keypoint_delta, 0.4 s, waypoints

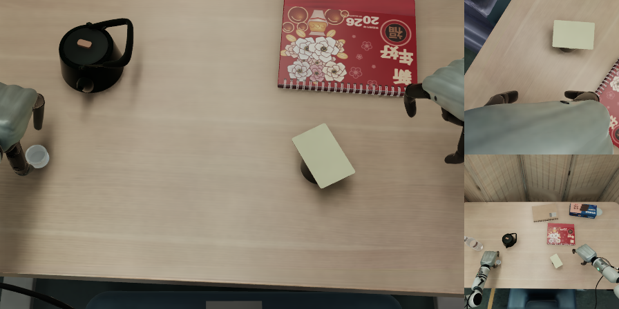R 264 737 370, -27 95 -16, -51 0 86, 68, tips -15 80 134, -24 137 147, -29 68 88, -42 76 75, -56 79 64. L -269 807 385, 9 100 1, 8 -1 100, 55, tips -13 84 130, 2 131 148, 13 72 90, 29 79 81, 45 83 69. Camera 847, 1 91 42, 100 -1 0

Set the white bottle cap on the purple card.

R500500500504500494497500506t500501499i500500500 L500523499498500491500498504t500501499i500499500
